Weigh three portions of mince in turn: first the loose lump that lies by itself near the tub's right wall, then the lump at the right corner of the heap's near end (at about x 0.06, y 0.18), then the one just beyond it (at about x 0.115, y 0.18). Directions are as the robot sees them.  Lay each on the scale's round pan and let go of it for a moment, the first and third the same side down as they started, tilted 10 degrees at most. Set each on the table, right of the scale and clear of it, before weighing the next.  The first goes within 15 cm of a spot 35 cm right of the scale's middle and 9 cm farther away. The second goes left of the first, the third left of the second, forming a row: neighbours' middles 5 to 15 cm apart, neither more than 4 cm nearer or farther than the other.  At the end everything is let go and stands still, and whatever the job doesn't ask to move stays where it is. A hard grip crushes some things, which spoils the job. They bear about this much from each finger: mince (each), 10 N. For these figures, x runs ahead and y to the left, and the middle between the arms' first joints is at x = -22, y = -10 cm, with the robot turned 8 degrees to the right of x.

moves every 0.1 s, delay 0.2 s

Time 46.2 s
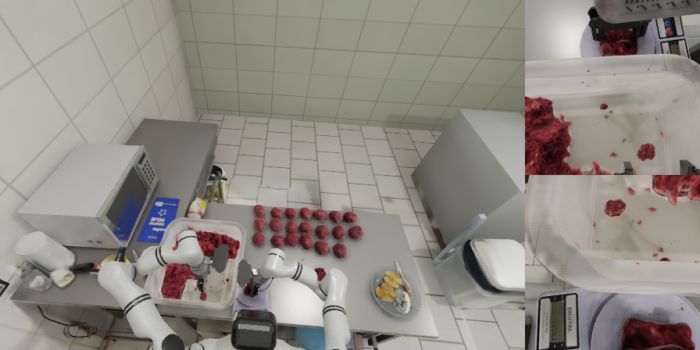C549 R495788334474597502505500600046e564722315 L449760332500600500488500401056e401688313

hold
hold
hold
R500500500500500500495
R500500500500500500495
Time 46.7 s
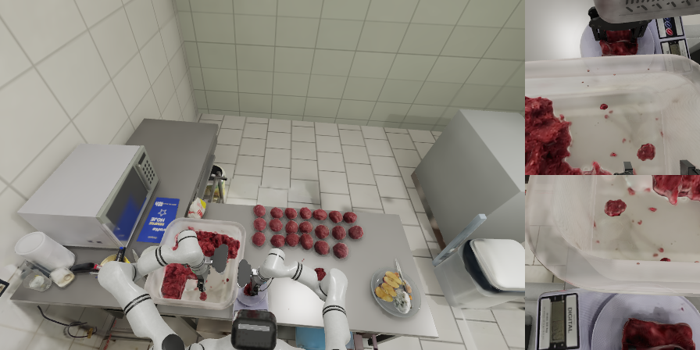C549 R495788333474597501505500600040e564722315 L449760332500600500488500401056e401688313

R502492500500500500495
R504485500500500500507
R514474505
R524467508
R529469513
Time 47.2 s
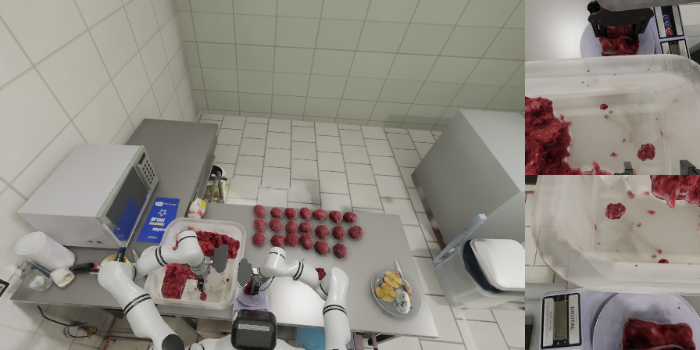C549 R496784333474597501505500600038e565720316 L449760332500600500488500401056e401688313

R529475513
R519487508
R508496503
hold
hold
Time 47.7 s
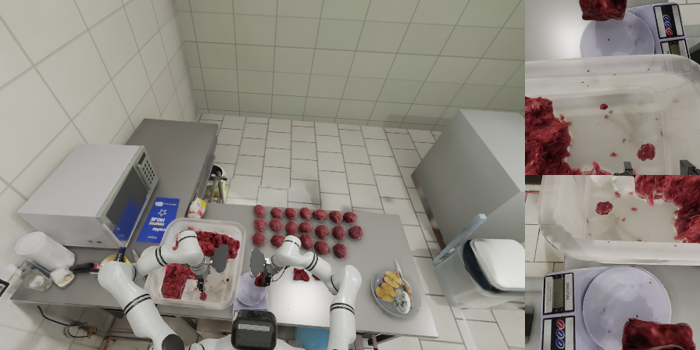C549 R507773338474597502505499600038e572713317 L449760332500600500488500401056e401688313

hold
R509505503
R516511506
R521515509
R521516510
R522516510
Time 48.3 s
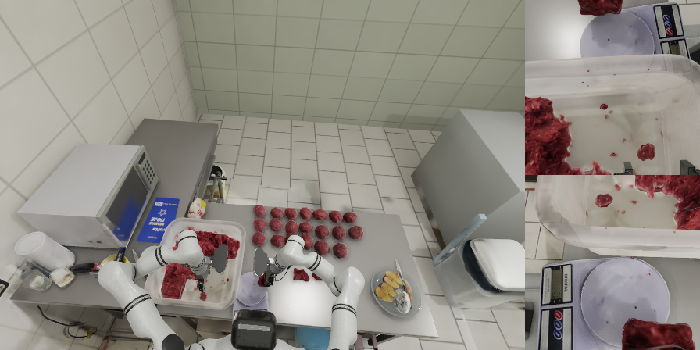C549 R511776340474597501504500600038e575715315 L449760332500600500488500401056e401688313

R522516509
R522516509
R521517509
R519519509
R518520508
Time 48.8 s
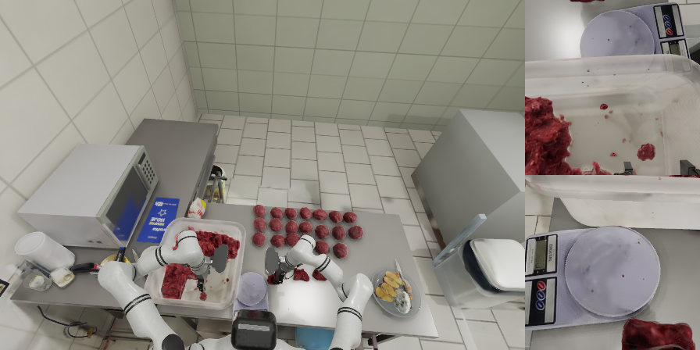C549 R521784344474597501504500600038e581718311 L449760332500600500488500401056e401688313

R514522506
R510525504
R504521502
R501516500
R499508500500500501521
